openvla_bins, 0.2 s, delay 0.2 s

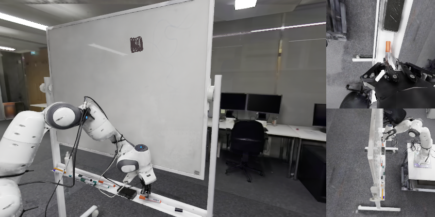R -90 517 966, 6 92 39, 28 -39 88, 23. Camera 705, 1 -99 -16

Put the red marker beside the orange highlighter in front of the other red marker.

128 134 129 128 131 129 71
